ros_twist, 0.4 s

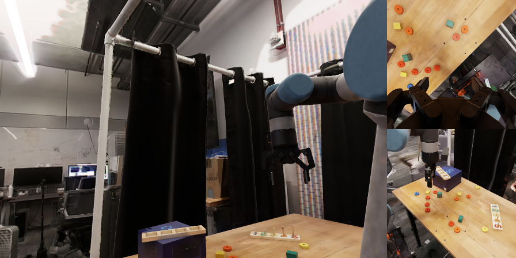R 342 -31 293, -4 2 -100, -67 -74 1, 85. Camera -144 500 369, 90 -41 15, -41 -91 -5

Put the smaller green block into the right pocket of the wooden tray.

twist: {linear: {x: 0.071, y: -0.041, z: -0.113}, angular: {x: 0.30, y: -0.26, z: 0.44}}
gripper: {position: 0.085}
